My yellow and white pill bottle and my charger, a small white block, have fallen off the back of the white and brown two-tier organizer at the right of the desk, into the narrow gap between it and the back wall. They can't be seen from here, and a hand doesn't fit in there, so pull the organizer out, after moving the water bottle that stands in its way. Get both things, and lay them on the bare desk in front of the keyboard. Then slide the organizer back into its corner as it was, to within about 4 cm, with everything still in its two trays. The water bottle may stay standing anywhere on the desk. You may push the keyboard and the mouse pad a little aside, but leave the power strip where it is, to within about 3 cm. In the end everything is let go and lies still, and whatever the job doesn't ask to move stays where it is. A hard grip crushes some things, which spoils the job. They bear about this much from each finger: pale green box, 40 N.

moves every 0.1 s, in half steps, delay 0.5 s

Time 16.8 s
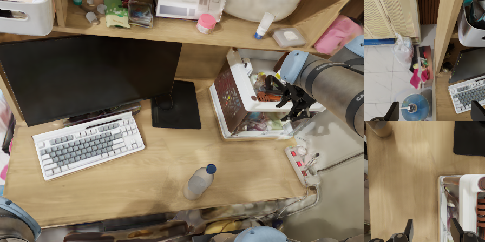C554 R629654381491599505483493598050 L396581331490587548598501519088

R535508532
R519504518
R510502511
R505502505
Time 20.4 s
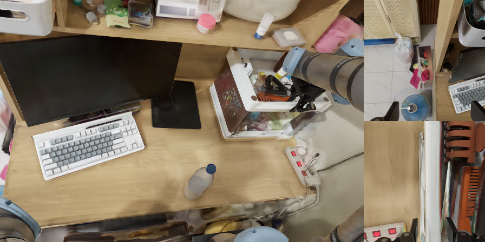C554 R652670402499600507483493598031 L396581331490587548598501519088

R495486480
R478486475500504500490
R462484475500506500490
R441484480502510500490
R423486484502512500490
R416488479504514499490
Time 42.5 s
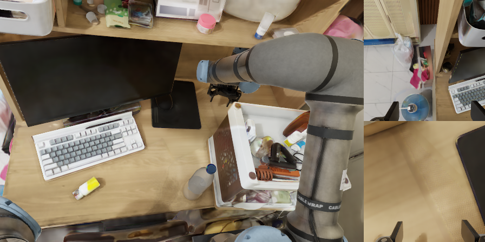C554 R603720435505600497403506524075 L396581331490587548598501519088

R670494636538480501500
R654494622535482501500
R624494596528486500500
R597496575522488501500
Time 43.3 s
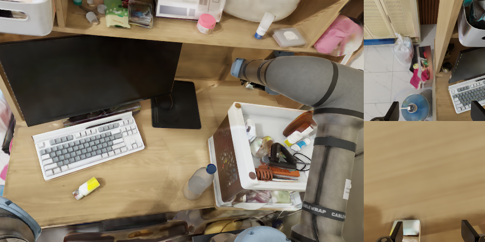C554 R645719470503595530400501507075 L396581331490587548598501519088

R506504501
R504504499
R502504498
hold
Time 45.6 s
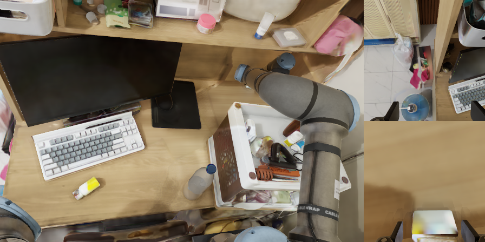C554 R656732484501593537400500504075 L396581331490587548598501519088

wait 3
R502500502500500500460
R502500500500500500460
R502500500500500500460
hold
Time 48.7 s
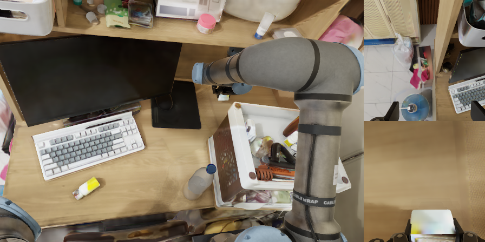C554 R606724446520598507402521493050 L396581331490587548598501519088

R343480324491482523490
R346476321498482527490
R348474321504480526490
R350472321510480527490
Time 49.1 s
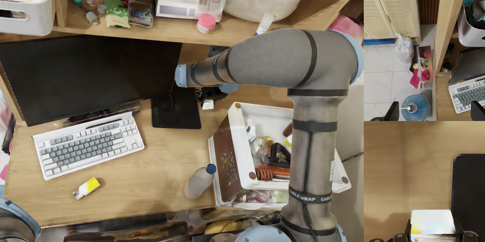C554 R585723428518598493403516483050 L396581331490587548598501519088

R350470321516478526490
R350470323522478525490
R349470327528476524490
R349472329532476524490
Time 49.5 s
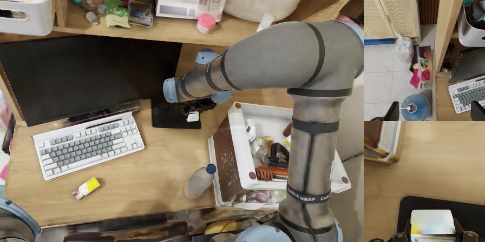C554 R566721407509599489403506475050 L396581331490587548598501519088

R346474333535476521490
R342478338537476521490
R339486342541478519490
R336496347541478517490
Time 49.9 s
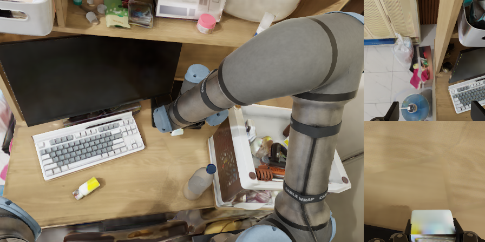C554 R548718385499600495406498467050 L396581331490587548598501519088

R348518361540482515490
R360536376536484513490
R385558401530488510490
R408576422525490509490
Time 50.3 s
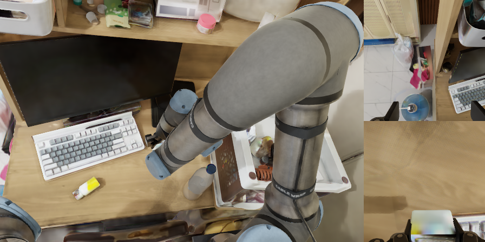C554 R529715365490599508410495457050 L396581331490587548598501519088

R436578446517494506490
R459574465510496503490
R473562479506498503490
R484552490
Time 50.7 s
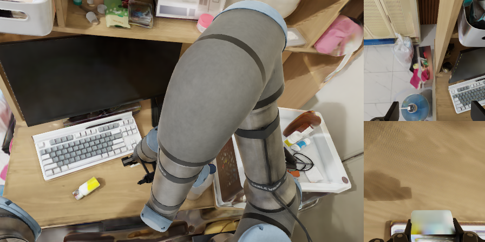C554 R511717349484596523414498449050 L396581331490587548598501519088

R489536495
R494522497
R496512499
R496506499
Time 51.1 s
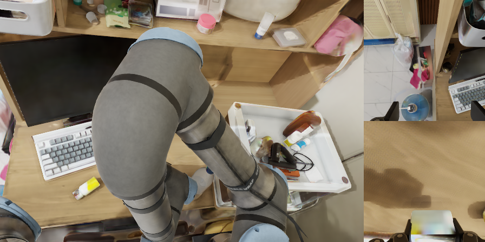C554 R502726341481593530416500446050 L396581331490587548598501519088

R496502501
R496500501
R496500501
hold
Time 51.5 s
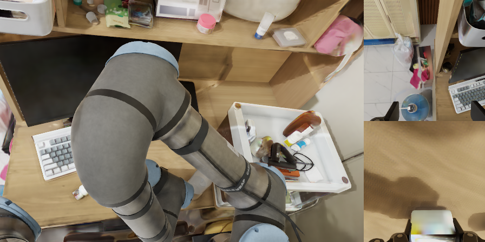C554 R501731340480593531416500446050 L396581331490587548598501519088

hold
hold
hold
hold
R500500500500500500514
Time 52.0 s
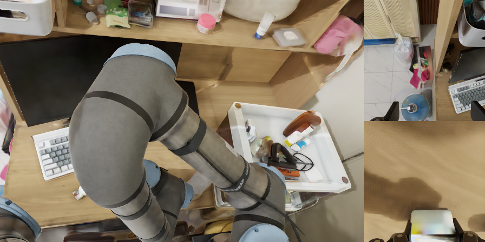C554 R501732340480593531416500446050 L396581331490587548598501519088

R500500500500500500514
R503486495500500498514
R507472491500500498514
R520440481496504499513
R529412474494506499500
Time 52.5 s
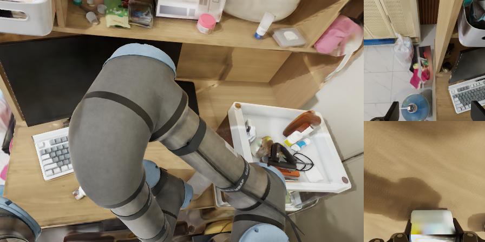C554 R500732340480593531416500446050 L396581331490587548598501519088

R548382465488514498500
R561360461482522498500
R573354460477530497500
R583356460475534495500
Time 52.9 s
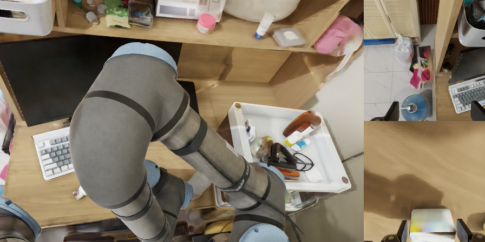C554 R501730340480593531416500446064 L396581331490587548598501519088

R590364463475540495500
R592372467475542493500
R595378469475544493500
R597382471475546493500
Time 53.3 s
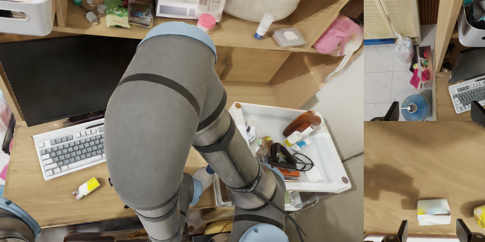C554 R505718336482594528413498450064 L396581331490587548598501519088

R603384470475550493500
R607384469477552493500
R615384468477556493500
R625382467479560493500
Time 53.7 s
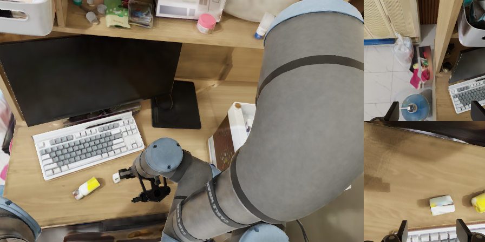C554 R514701332488597521407496465064 L396581331490587548598501519088

R637382467481564495500
R647382466483568494500
R657390466485572494500
R665396465487574496500
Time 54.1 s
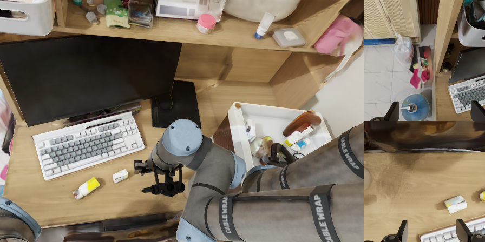C554 R526687329494599513401496485064 L396581331490587548598501519088

R671410468491576495500
R676420470494578497500
R680434473498580498500
R685444477500580498500
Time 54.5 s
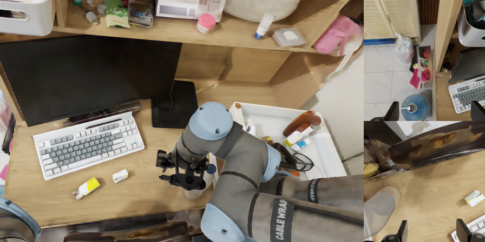C554 R542673325499600505401498511064 L396581331490587548598501519088

R687456480502580500500
R690466484504580501500
R690476488504580501500
R688484490506578503500
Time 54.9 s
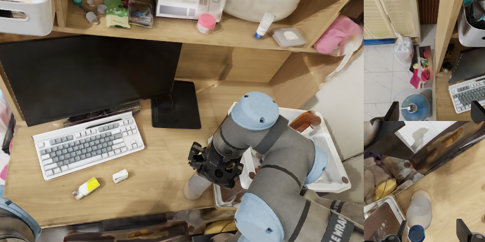C554 R562661322502600501409501541064 L396581331490587548598501519088

R691492494506578503500
R691498496509578505500
R691506498509578505500
R690512500509576507500
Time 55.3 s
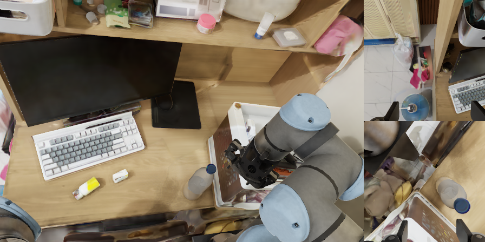C554 R584656320502600501427501569064 L396581331490587548598501519088

R674514500509570507500
R660516500507562507500
R627514501507550505500
R601512500505538503500
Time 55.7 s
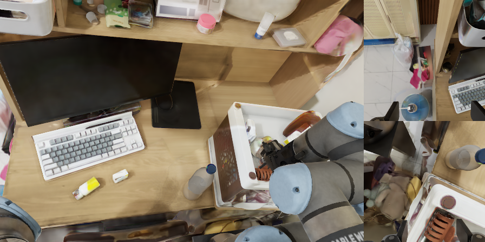C554 R606654320502600503453498588064 L396581331490587548598501519088

R567510501505526503500
R540506500502516502500
R522502501502508502500
R510500501
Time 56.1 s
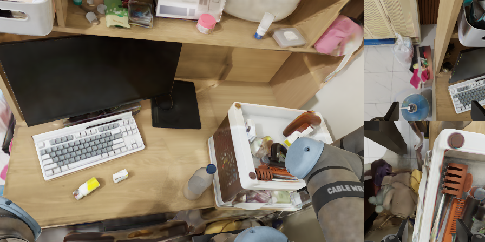C554 R627656320500600506481494598064 L396581331490587548598501519088

R504500501
hold
hold
hold
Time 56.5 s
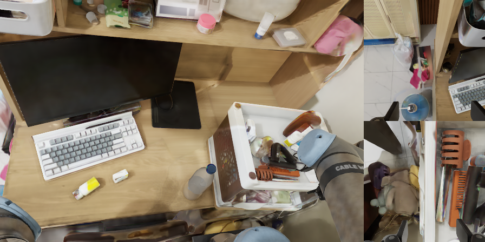C554 R637657320500600507494493600064 L396581331490587548598501519088

hold
R500514500500500500481
R500528500500500500481
R500550500500500500481
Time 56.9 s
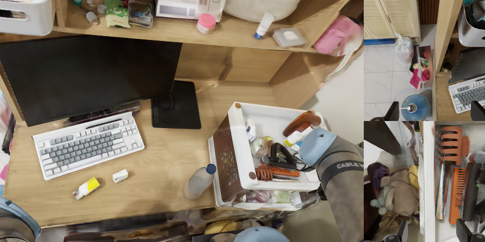C554 R638657320499600508495492600064 L396581331490587548598501519088

R498570500
R498572500498500500492
R498570502
R498552500
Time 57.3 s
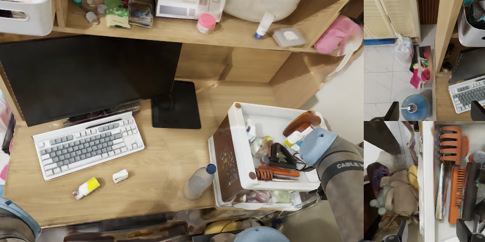C554 R638657320499600508495492600064 L396581331490587548598501519088

R498536500
R498520498
R498512498
R498506498
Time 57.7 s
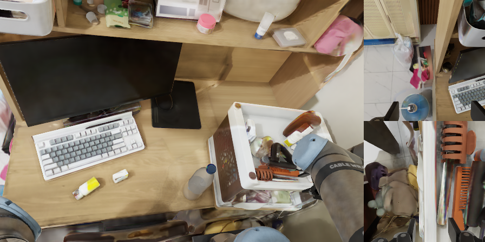C554 R638664321499600508495492600044 L396581331490587548598501519088

R498504498
hold
hold
hold
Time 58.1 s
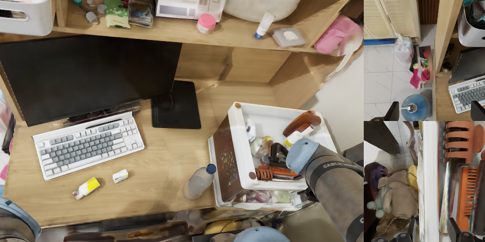C554 R638669321499600508495492600044 L396581331490587548598501519088

hold
R500500500500500500460
R500500500500500500460
R502500500500500500460
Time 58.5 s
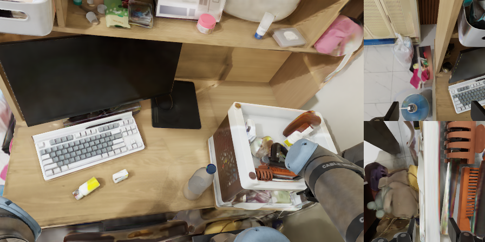C554 R638670321499600508495492600044 L396581331490587548598501519088

hold
R502500500500500500467
R500500500500500500483
R497494496500500500485
R500494498502500500485
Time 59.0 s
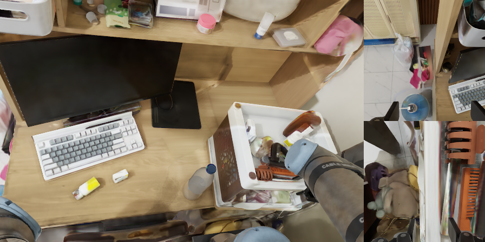C554 R638670321499600507495493600039 L396581331490587548598501519088

R500494498502500500485
R500494500
R500494502
R500496502
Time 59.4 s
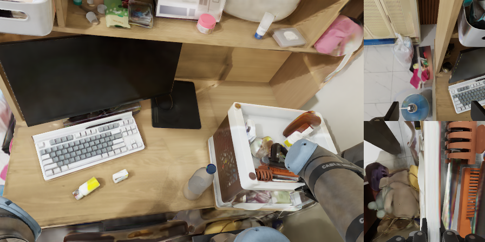C554 R637670321499600507495493600015 L396581331490587548598501519088

R501496504
R501496504
hold
hold
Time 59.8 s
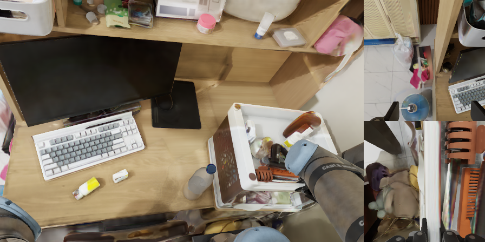C554 R637669320499600507495493600015 L396581331490587548598501519088

R501492510
R501484520
R500484540
R498488559
R497492581
R497498597
R497498609
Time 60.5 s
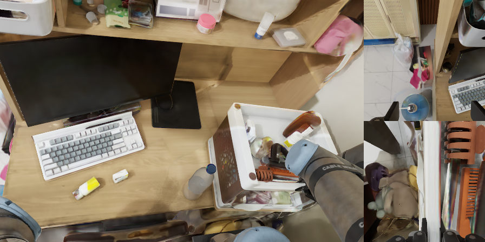C554 R637669320499600508495492600015 L396581331490587548598501519088

R496500618
R495500622
R493502624
R493502624
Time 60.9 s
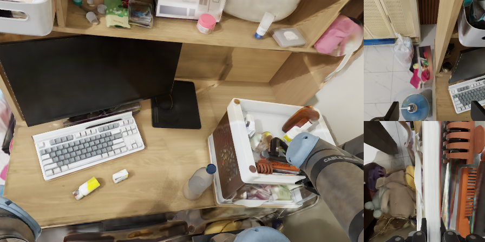C554 R637667327499600508495492600016 L396581331490587548598501519088

R493502624
R493502624
R493502626
R493502626
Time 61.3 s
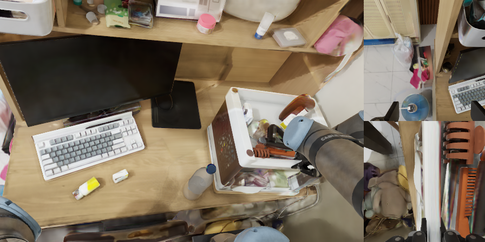C554 R637667340499600508495492600016 L396581331490587548598501519088

R493502626
R493502626
R493504626
R493504624
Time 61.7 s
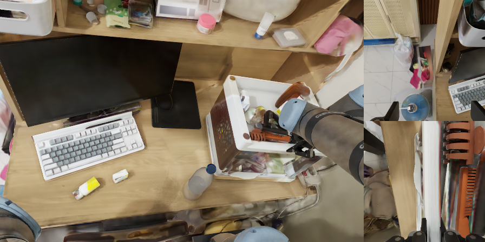C554 R636667355499600508495492600016 L396581331490587548598501519088

R493504624
R495504622
R496504620
R509504606498498498490
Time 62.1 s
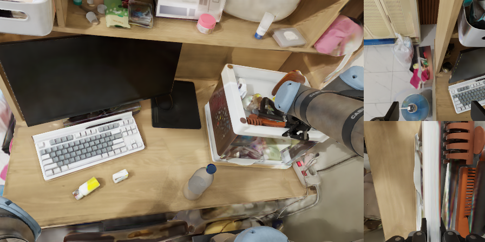C554 R635666370499600508495492600016 L396581331490587548598501519088

R523504592498494498490
R542504569498490498490
R558504553498486500490
R572504539498486500490
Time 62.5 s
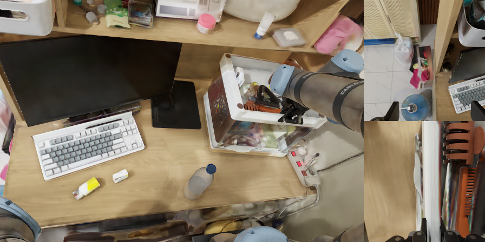C554 R635666385499600508495492600016 L396581331490587548598501519088

R577504530500484500490
R572504522500488500490
R565502517500490500490
R548502510
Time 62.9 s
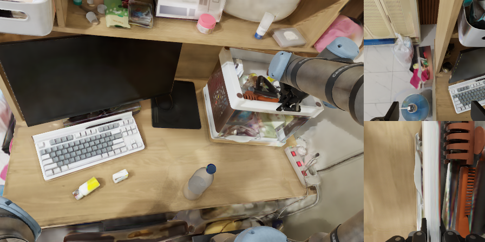C554 R637667397499600508493492599016 L396581331490587548598501519088

R531502506
R516504502
R508504501
R504504499
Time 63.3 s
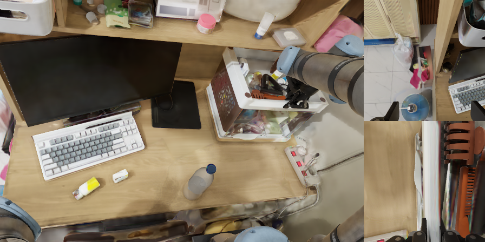C554 R645667401499600508487492599016 L396581331490587548598501519088

R502504498
hold
hold
hold
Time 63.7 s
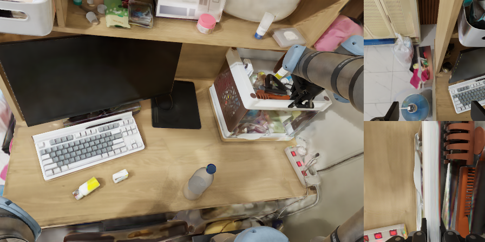C554 R650667402499600508485492599016 L396581331490587548598501519088

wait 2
R500500500500500500529
R498500500500500500529
R500484498500500500529
R500468498500500500529
R499434492500500500524
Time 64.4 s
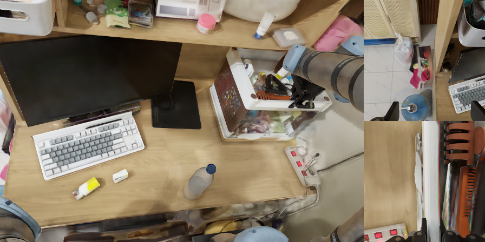C554 R650667402499600508485492599016 L396581331490587548598501519088

R498404488500500500508
R497388466
R494380444
R491384418
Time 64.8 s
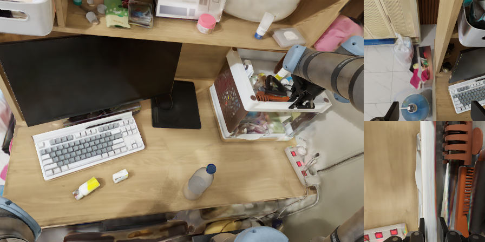C554 R650667402499600508485492599029 L396581331490587548598501519088

R490390398
R489412403
R490430413
R494454438
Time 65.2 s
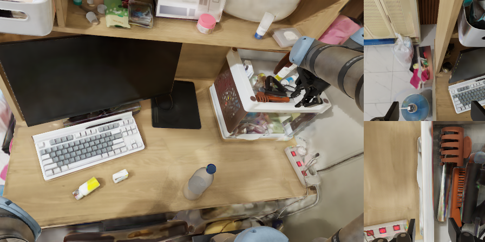C554 R650657400499600508485492599045 L396581331490587548598501519088

R495472460
R497486478
R498494488
R499498494
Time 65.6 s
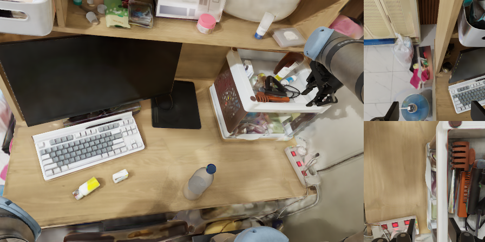C554 R649644390499600508485492599045 L396581331490587548598501519088

R499500496
hold
hold
hold
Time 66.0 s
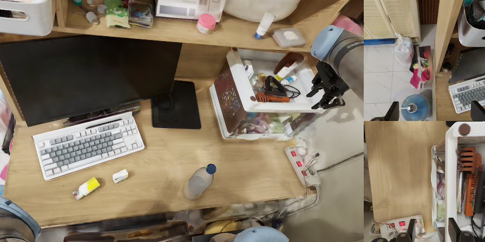C554 R648640384499600508485492599045 L396581331490587548598501519088

hold
hold
hold
hold
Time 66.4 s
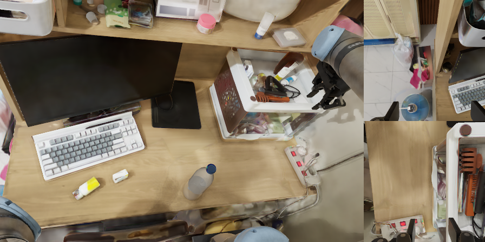C554 R648639384499600508485492599045 L396581331490587548598501519088

hold
hold
hold
hold
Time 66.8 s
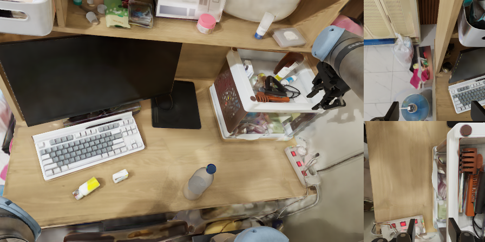C554 R648639384499600508485492599045 L396581331490587548598501519088

hold
hold
hold
hold
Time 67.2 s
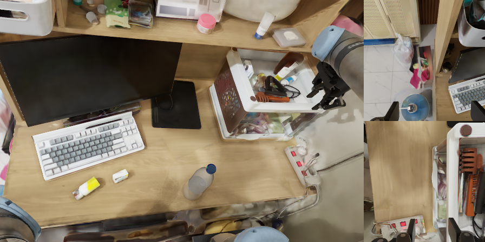C554 R648639384499600508485492599045 L396581331490587548598501519088

done
